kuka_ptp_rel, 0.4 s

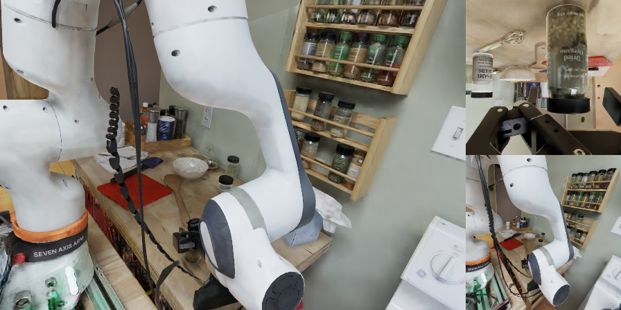R joints -83 14 20 -147 40 102 -163, 259 -131 93, 31 86 -41, -94 34 1, 72. Camera -99 -521 510, 70 62 -36, 70 -69 17

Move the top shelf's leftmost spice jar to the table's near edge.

PTP_REL {A1 -0.45, A2 -6.86, A3 0.01, A4 -0.73, A5 0.56, A6 -5.76, A7 2.10}
GRIP(72.2)
